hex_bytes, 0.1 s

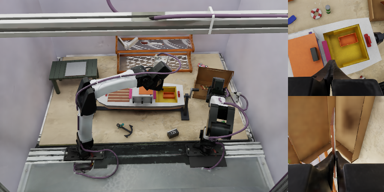R 384 1061 970, 37 57 73, -10 81 -58, 5. L 68 934 889, 22 62 75, 96 0 -28, 0. Camera 1172, 0 75 66, 100 0 0

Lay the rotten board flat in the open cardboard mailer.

8017F97FC8048077FFFFF800800800800800800FFF
